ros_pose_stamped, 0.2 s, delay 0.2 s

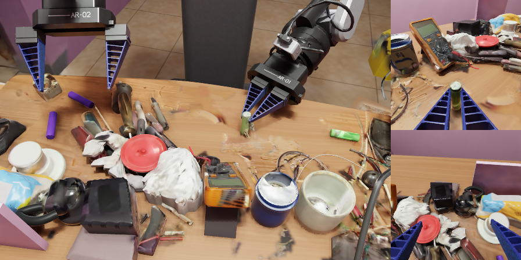R 345 -222 184, 82 11 -56, 14 -99 0, 103. L 263 60 50, 79 -57 -22, -59 -81 1, 16. Camera 674 4 501, -63 -8 -78, -11 99 -1
right_pose: {position: {x: 0.3450, y: -0.2220, z: 0.1837}, orientation: {x: -0.880, y: -0.060, z: -0.469, w: 0.033}}
right_gripper: {position: 0.1034}
left_pose: {position: {x: 0.2630, y: 0.0599, z: 0.0496}, orientation: {x: 0.744, y: -0.239, z: 0.593, w: 0.194}}
left_gripper: {position: 0.0163}

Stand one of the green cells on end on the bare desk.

left_pose: {position: {x: 0.2624, y: 0.0592, z: 0.0466}, orientation: {x: 0.743, y: -0.241, z: 0.593, w: 0.195}}
left_gripper: {position: 0.0000}
